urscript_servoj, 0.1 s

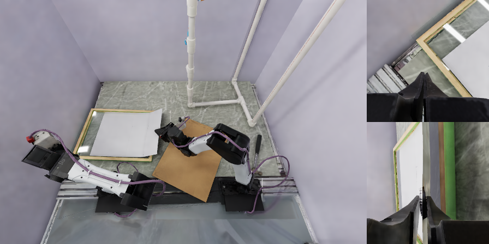R joints 58 117 52 43 19 79, 294 128 69, 74 57 -34, -7 -45 -89, 9. L joints 73 38 42 -42 20 16, 113 500 189, 55 60 -58, 73 -68 0, 0. Camera -123 6 855, 52 -3 -86, -2 -100 2
servoj([1.0173, 2.0365, 0.9092, 0.7522, 0.3356, 1.3830]) # right
rq_move(230) # right
servoj([1.2680, 0.6632, 0.7257, -0.7338, 0.3527, 0.2713]) # left
rq_move(255) # left

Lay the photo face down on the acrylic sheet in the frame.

servoj([1.0398, 2.1025, 0.9481, 0.8381, 0.3567, 1.4139]) # right
rq_move(255) # right
